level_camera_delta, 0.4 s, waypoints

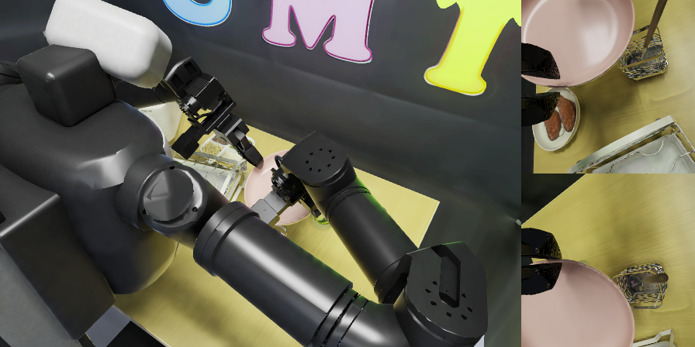R 115 687 596, 19 90 39, -65 -18 74, 3. L -12 693 756, 46 88 6, -58 25 78, 16. Camera 924, 0 69 72, 100 0 0

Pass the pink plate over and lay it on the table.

R500500500500500500497 L486475497499500499514
